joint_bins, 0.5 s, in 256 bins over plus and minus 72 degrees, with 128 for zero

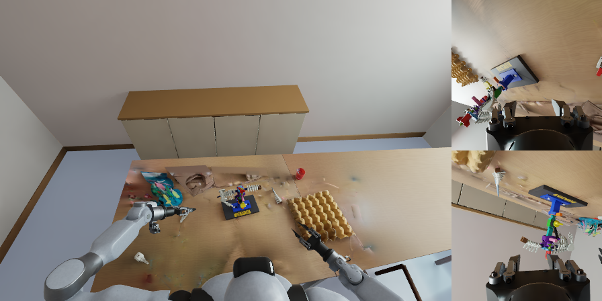R joints 26 -21 -107 117 -138 -42 4, 356 -296 211, 80 59 -12, -60 76 -26, 47. L joints -69 -14 125 -100 72 -26 -26, 487 247 194, 39 -66 -64, 41 75 -52, 61. Camera -54 53 1290, 66 -1 -75, -4 -100 -2

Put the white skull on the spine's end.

141 118 127 119 138 131 156 135 119 152 126 120 118 110 154 176
